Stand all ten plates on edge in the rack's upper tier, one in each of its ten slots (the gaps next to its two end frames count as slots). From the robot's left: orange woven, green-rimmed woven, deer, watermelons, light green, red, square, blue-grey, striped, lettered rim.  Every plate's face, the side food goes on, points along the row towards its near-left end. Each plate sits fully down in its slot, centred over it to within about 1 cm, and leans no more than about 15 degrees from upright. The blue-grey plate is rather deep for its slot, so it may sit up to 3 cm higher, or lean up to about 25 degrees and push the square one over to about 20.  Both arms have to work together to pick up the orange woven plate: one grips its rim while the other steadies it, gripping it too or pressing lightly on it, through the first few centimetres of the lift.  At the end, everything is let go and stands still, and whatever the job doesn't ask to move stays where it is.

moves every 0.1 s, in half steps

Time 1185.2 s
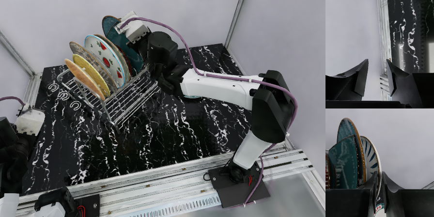C555 R480588392461485591583451528006 L381630307444554562574567508036

R500542490492496500495
R500546490490496498495
R500550492488496498495
R500552492488496498495
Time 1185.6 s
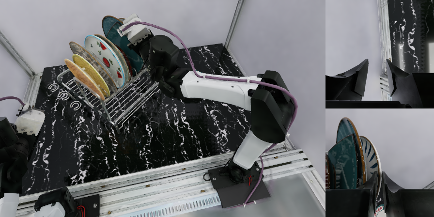C555 R481589392461482591584453527006 L381630307444554562574567508036

R499556494489496496495
R499560494487496495495
R499562496487496495495
R500566498485496493495
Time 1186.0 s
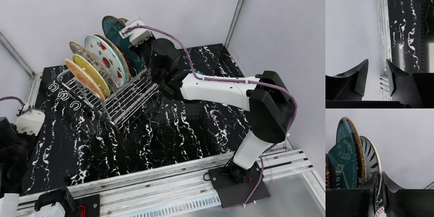C555 R481590392462480590585455526006 L381630307444554562574567508036

R500570500483498492495
R500570502482498490495
R503572507480500490495
R506576511476502489495
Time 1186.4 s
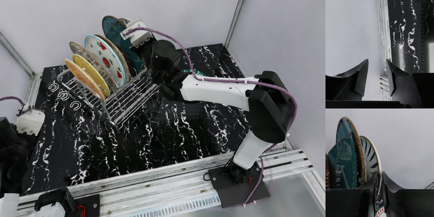C555 R482590391462479590586456526006 L381630307444554562574567508036

R507578514476502489495
R508572512477502491495
R504566509479500494495
R505562507479500494495
R503562507479500494495
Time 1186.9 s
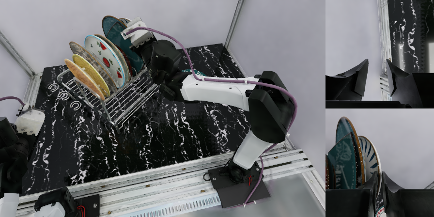C555 R482590392462479590586456526006 L381630307444554562574567508036

R503562507479500494495
R503562507479500492495
R503562507479500492495
R503562507479500492495
R503562507479500492495
R503562507479500492495
R501562506481500492495
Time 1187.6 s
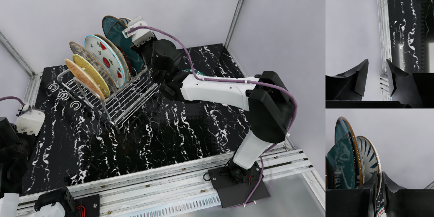C555 R483590392463479591587459526006 L381630307444554562574567508036

R499560504482498488495
R496560501482498486495
R496558501485498483495
R494558501485498483495
